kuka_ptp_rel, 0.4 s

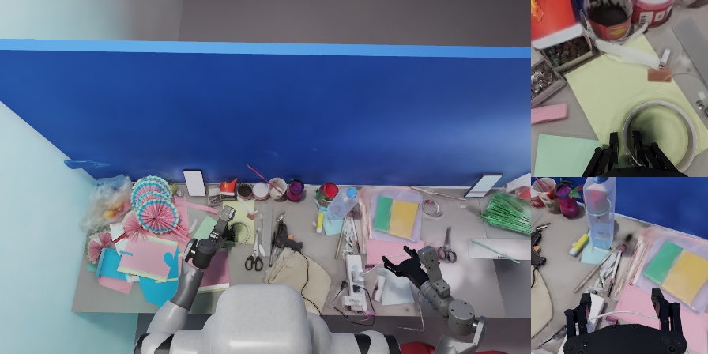R joints -54 24 55 -118 22 23 59, 257 -422 229, 74 33 -59, 41 -91 0, 72. L joints 9 18 19 -104 -13 54 -2, 393 133 18, 53 -24 -81, -41 -91 0, 18. Camera 78 5 1322, 38 -1 -93, 0 -100 1

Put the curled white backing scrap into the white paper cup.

R: PTP_REL {A1 0.60, A2 1.01, A3 -9.35, A4 -6.75, A5 -5.18, A6 4.40, A7 -5.87}
R: GRIP(62.5)
L: PTP_REL {A1 -0.05, A2 1.48, A3 -2.48, A4 -6.98, A5 -1.60, A6 6.79, A7 -0.69}
L: GRIP(19.0)
